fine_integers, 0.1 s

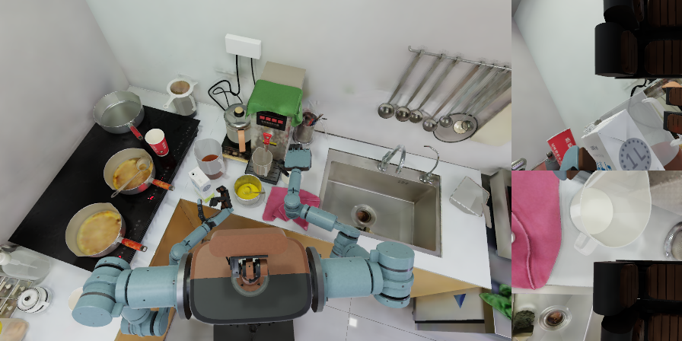R 554 -224 157, -10 -14 -99, -80 60 0, 125, tips -78 -49 122, -116 -190 104, -91 -202 100, -14 -82 62, 5 -92 53. L 406 175 178, 75 54 37, 59 -81 -1, 86, tips -75 65 114, -93 162 114, -70 176 111, -12 82 61, 8 92 53. Camera -99 -3 1329, 48 -3 -88, -5 -100 1
55436,-22431,15682,13325,-26706,1168,12514,-7753,-4908,12190,-11628,-19019,10407,-9128,-20243,9992,-1417,-8193,6237,538,-9218,5314,40594,17455,17785,-14473,-4632,-21326,8643,-7519,6463,11385,-9290,16243,11417,-6952,17577,11116,-1209,8247,6128,832,9180,5302

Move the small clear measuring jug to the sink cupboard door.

55136,-22413,14239,13822,-26566,1275,12815,-7755,-4915,12189,-11604,-18981,10434,-9105,-20205,10020,-1415,-8162,6167,537,-9205,5276,40597,17463,17782,-14472,-4632,-21325,8897,-7499,6499,11362,-9276,16213,11422,-6938,17544,11124,-1213,8281,6203,831,9172,5280
